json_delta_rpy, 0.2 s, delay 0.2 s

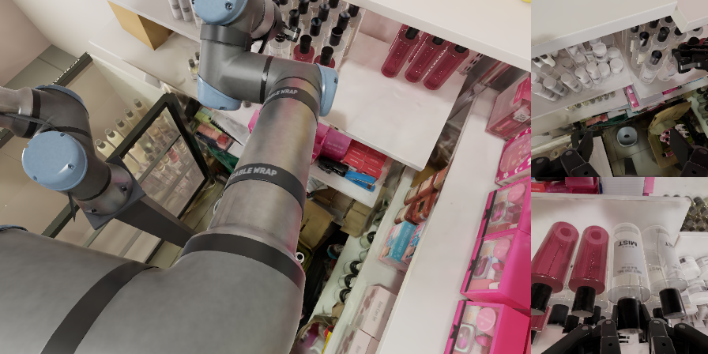R 571 221 169, 64 26 -72, -37 93 0, 28. L 371 365 302, 46 0 -89, 1 -100 1, 88. Camera 189 -182 645, 23 28 -93, 77 -64 0

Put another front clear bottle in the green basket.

{"right": {"position": {"x": 0.1, "y": -0.3, "z": -0.3}, "grip": 0.00}}
